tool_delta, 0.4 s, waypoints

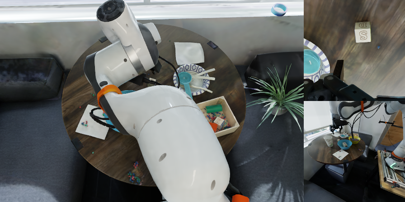R -32 659 481, 18 96 22, -89 6 44, 88. Camera 796, 0 89 46, 100 0 0

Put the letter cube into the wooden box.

R495482521490523485499
